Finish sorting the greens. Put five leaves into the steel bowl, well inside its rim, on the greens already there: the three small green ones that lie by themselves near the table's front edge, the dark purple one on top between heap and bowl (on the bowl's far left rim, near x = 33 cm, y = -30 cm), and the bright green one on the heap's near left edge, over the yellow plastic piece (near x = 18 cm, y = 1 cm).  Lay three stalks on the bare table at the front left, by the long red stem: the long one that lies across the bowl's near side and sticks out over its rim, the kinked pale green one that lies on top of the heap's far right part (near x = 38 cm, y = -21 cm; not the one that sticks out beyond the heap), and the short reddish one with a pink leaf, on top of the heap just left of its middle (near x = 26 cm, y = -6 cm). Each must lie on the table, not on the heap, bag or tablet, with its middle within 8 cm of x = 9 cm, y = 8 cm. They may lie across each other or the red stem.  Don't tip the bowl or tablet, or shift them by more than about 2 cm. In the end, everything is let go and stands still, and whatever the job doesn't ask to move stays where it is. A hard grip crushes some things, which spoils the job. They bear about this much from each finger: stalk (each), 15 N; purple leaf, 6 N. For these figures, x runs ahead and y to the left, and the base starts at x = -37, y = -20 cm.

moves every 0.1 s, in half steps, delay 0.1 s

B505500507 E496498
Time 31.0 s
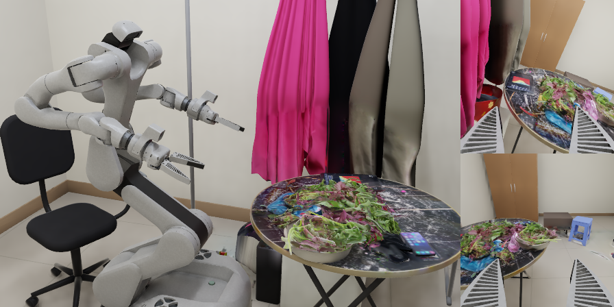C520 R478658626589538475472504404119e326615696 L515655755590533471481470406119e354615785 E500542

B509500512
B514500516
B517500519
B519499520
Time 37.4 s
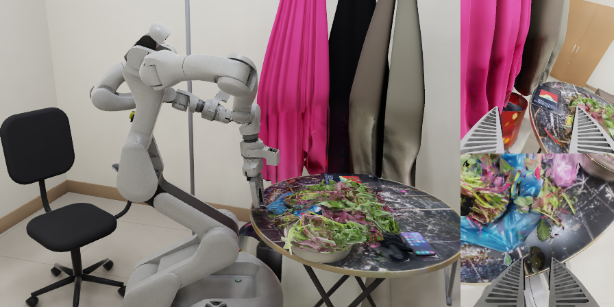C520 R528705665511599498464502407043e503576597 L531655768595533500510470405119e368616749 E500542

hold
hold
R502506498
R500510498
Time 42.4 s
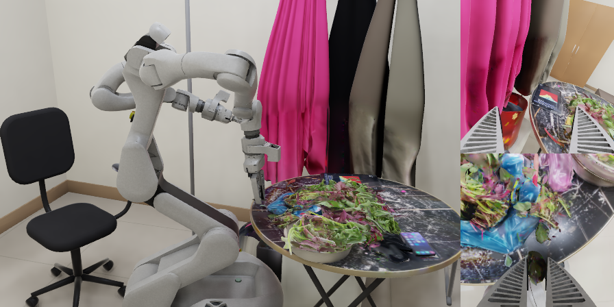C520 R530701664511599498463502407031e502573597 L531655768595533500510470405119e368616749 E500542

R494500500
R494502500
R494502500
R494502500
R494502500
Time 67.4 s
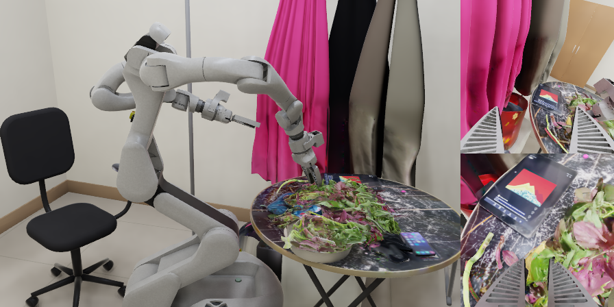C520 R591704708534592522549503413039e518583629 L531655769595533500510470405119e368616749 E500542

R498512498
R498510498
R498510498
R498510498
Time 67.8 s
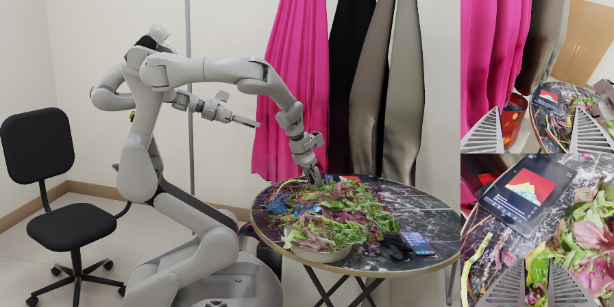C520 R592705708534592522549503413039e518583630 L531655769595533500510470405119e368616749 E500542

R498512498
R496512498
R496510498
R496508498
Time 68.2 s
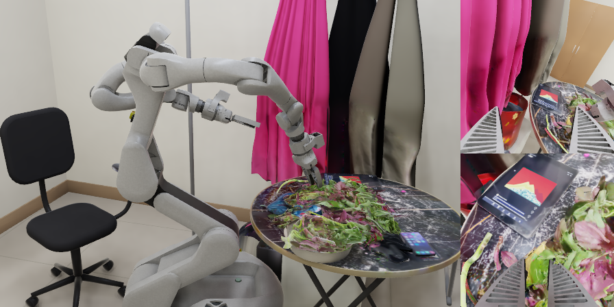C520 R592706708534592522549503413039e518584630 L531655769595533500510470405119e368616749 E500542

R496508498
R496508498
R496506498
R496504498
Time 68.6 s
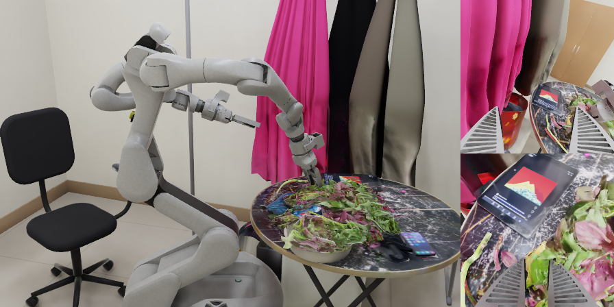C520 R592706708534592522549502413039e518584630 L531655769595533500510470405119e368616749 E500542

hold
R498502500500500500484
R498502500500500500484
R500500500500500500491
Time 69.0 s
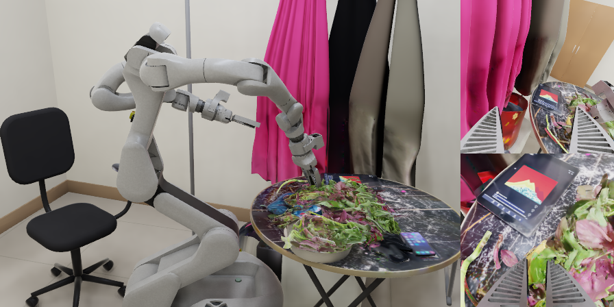C520 R591706708534592521550502413031e518585630 L531655769595533500510470405119e368616749 E500542

hold
hold
hold
R502482498500500500507
R502464498
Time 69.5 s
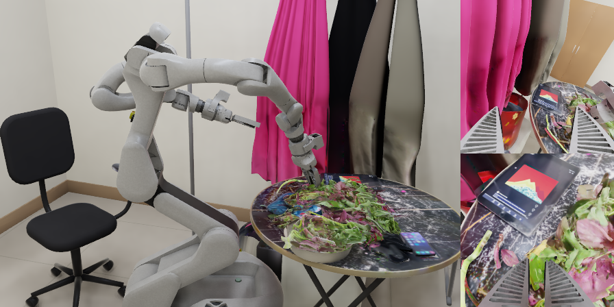C520 R591706708533592521550502413026e518584630 L531655769595533500510470405119e368616749 E500542

R502440502
R502428504
R502450502
R504478502
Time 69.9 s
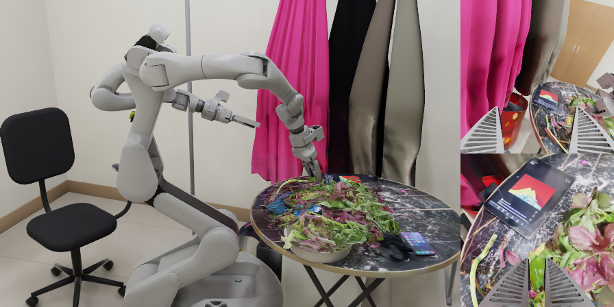C520 R591697708534592521550502413026e518579629 L531655769595533500510470405119e368616749 E500542

R500494504e500506498
R498494504
hold
hold
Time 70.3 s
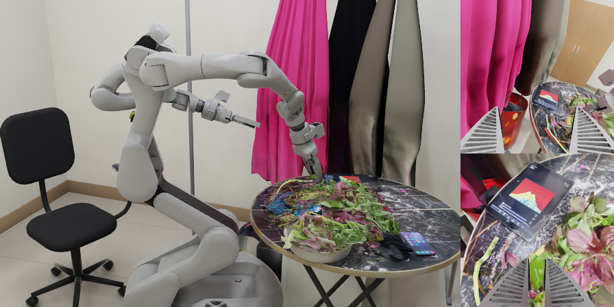C520 R592695708534592521550502413026e518578628 L531655769595533500510470405119e368616749 E500542

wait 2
R498470492
R496440482
R492440436
R486460392
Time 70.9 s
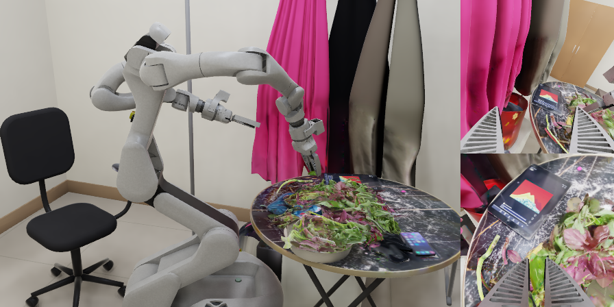C520 R590690705533592521550502414026e516575623 L531655769595533500510470405119e368616749 E500542

R482482362e448496380
R480488360e438510382
R474498356
R472500356
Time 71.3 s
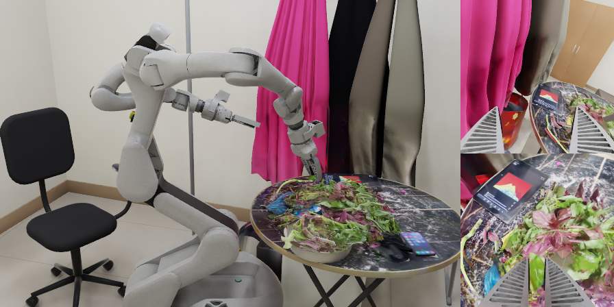C520 R586687680533592521551502414025e507573603 L531655769595533500510470405119e368616749 E500542

R478490360
R480490360e410522418
R480490360e406532428
R472500356
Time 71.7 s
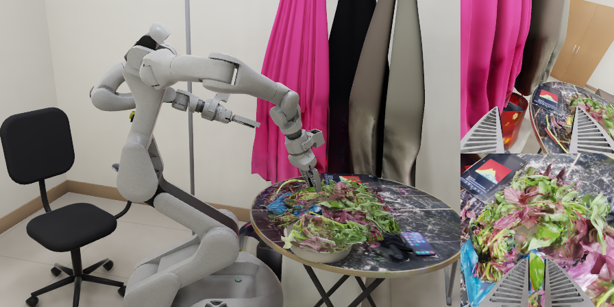C520 R581686656534592521551501414025e493574587 L531655769595533500510470405119e368616749 E500542

R468504356
R474496358
R476492358
R478492358
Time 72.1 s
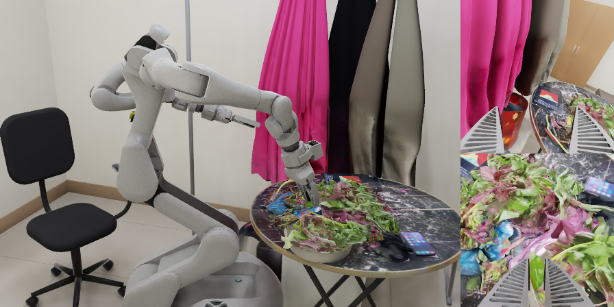C520 R574687625533592522551502414025e473579577 L531655769595533500510470405119e368616749 E500542

R484516380
R486540404
R494548450
R496550480
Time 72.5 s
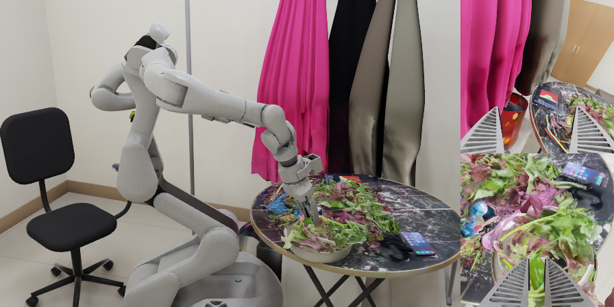C520 R571691603533592521550502413025e462583574 L531655769595533500510470405119e368616749 E500542

R500530496
R500514498
R504502500
hold
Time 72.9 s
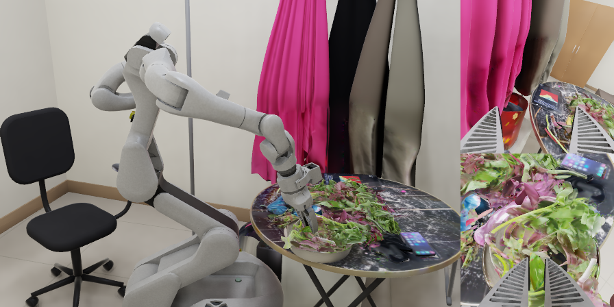C520 R570697601533592521550502413025e462585574 L531655769595533500510470405119e368616749 E500542

hold
hold
hold
hold
R500500500500500500514
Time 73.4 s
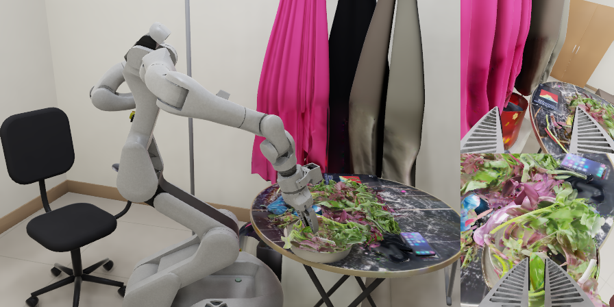C520 R571697601533592521550502413025e462585574 L531655769595533500510470405119e368616749 E500542

R500500500500500500512
R500500500500500500507
hold
hold
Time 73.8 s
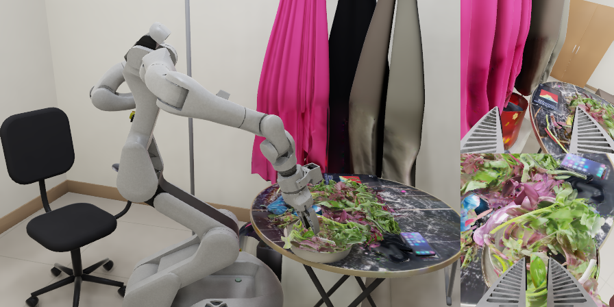C520 R571697601533592521550502413036e462584574 L531655769595533500510470405119e368616749 E500542

hold
R504472504
R510444508
R548438534
R580450558502500498500
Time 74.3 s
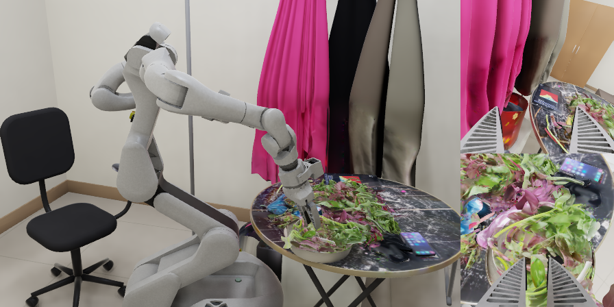C520 R571692602533592521550502413036e462584574 L531655769595533500510470405119e368616749 E500542

R602474570500500496500
R606494577
R606506581502498498500
R606506581
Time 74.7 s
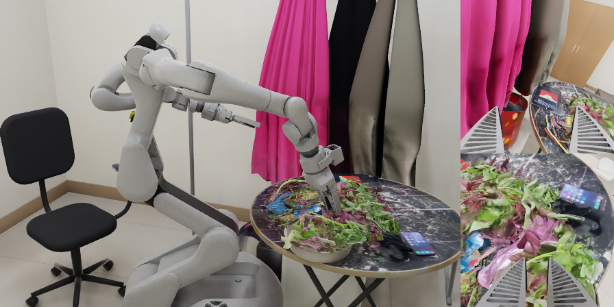C520 R593685615536591522548502412036e482578581 L531655768595533500510470405119e368616749 E500542

R594508576502498498500
R588506574e576530568
R562506556e554532556
R532518534
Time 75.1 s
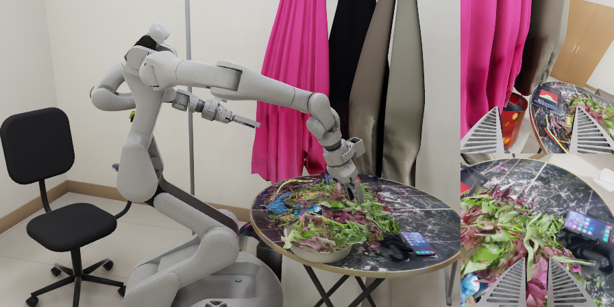C520 R613684630538589524549502413036e499580593 L531655769595533500510470405119e368616749 E500542

R510516512
R504504508
hold
hold
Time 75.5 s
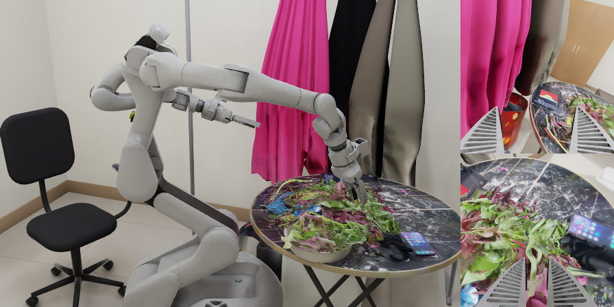C520 R616686633537590524549502413036e503583598 L531655769595533500510470405119e368616749 E500542

hold
hold
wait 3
R500504502500500498500
R500508502
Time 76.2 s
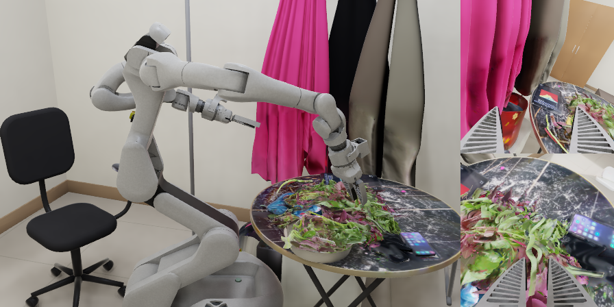C520 R616686633537590523549502413036e503583598 L531655769595533500510470405119e368616749 E500542

R500510504
R502510506
R504510506
R504510508
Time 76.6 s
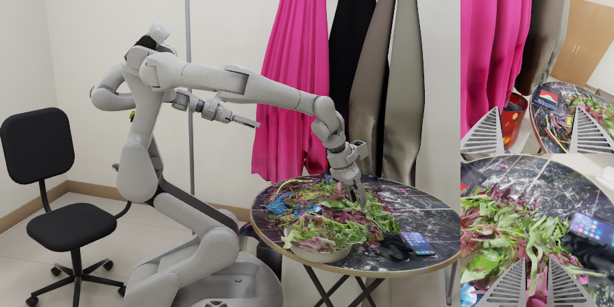C520 R615688633537590523549502413036e503584598 L531655769595533500510470405119e368616749 E500542

R504510508
R504510508502502500500
R504506508
R504504508
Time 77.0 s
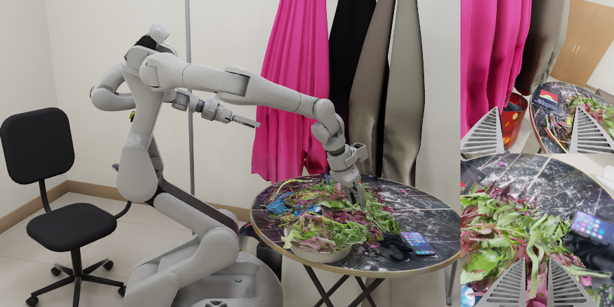C520 R615691634537590523549502413036e503585599 L531655769595533500510470405119e368616749 E500542

R504504506
R506504506
R506502508
R504502508
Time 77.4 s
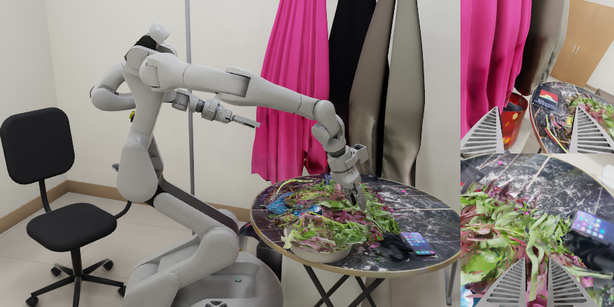C520 R616692634537590522549502413036e504586599 L531655769595533500510470405119e368616749 E500542

R504502508
R504502508
R504500508
R504500508
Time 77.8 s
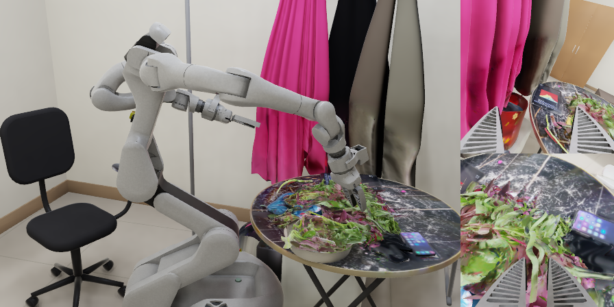C520 R616693634537590522549502413036e504587600 L531655769595533500510470405119e368616749 E500542

R506502508
R506502508
R504502506
R504500506
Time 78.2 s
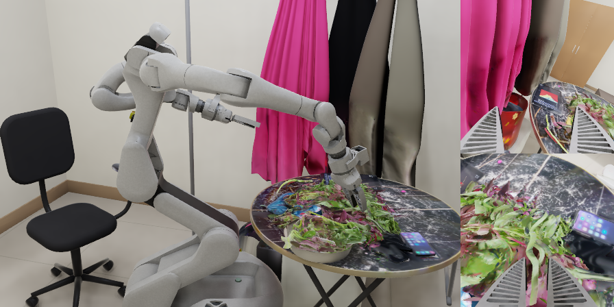C520 R616693634537590523549502413036e505587600 L531655769595533500510470405119e368616749 E500542

R504502506
R506502506
R506502506
R506500506
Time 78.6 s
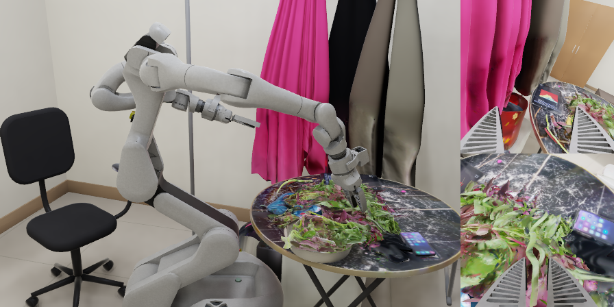C520 R617694635537590523549502413036e505587601 L531655769595533500510470405119e368616749 E500542

R504502506
R504500506
R504498504
R504496504
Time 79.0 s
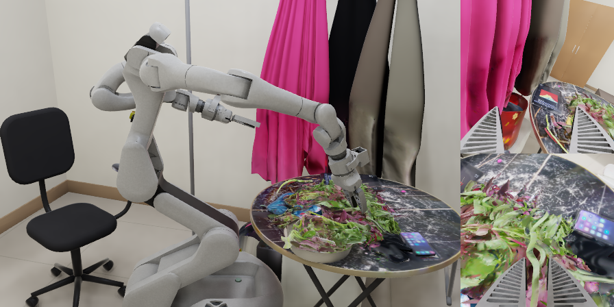C520 R617695635537590523549502413036e505588601 L531655769595533500510470405119e368616749 E500542

R504498504
R502498504
hold
R500500502500500498474
R502500500500502498474
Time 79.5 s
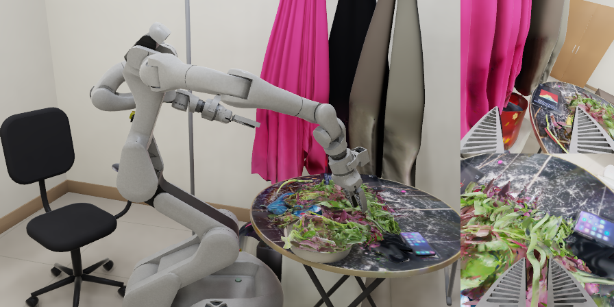C520 R617695635537590523549502413036e505588601 L531655769595533500510470405119e368616749 E500542

R500500498500502500489
R502500492
R500500492
R500502494
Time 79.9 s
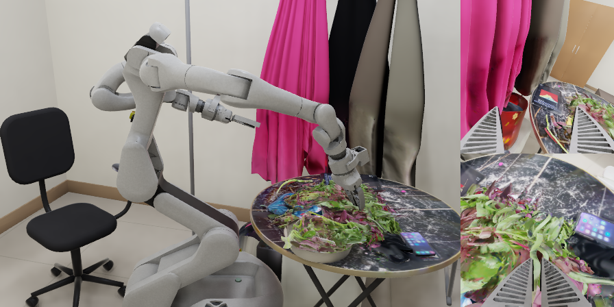C520 R617694636538589524548503413012e505588601 L531655769595533500510470405119e368616749 E500542

R498486496
R498470496
R500450496
R502436502
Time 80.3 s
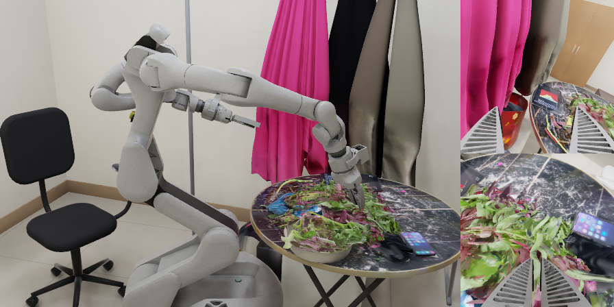C520 R617691635538590522548502412012e505586600 L531655769595533500510470405119e368616749 E500542

R502454506
R502478506
R500494506
R500496506
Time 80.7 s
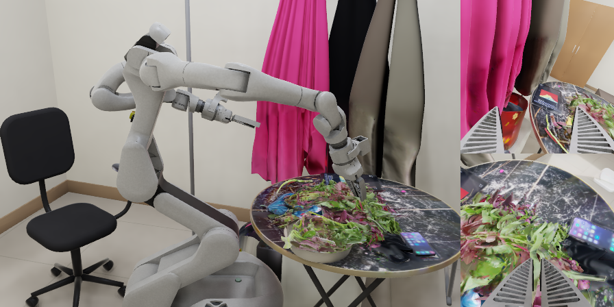C520 R617685635538590522548501412012e504583599 L531655769595533500510470405119e368616749 E500542

R500496506
R500496506
R500498504
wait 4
R488488526500496500500
R476478550
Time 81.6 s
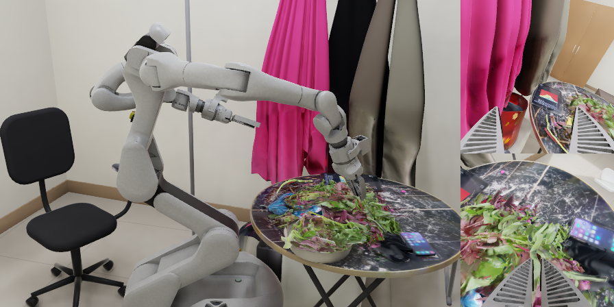C520 R617685635538590523548502412012e505583600 L531655769595533500510470405119e368616749 E500542

R456482588500492500500
R442494614500488500500
R434500630500486500500
R434502630500488500500e508524512
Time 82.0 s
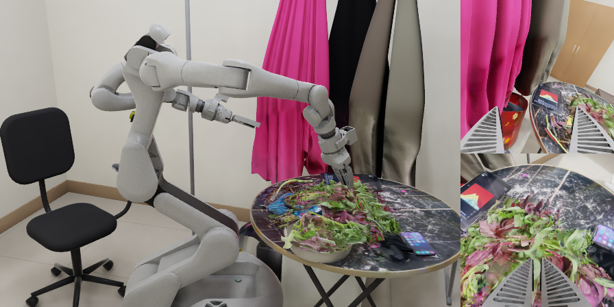C520 R609681655537590525554502416012e504581599 L531655769595533500510470405119e368616749 E500542

R432504634500486500500e514532522
R420522630498486504500
R420520632498486504500
R429508640500486502500
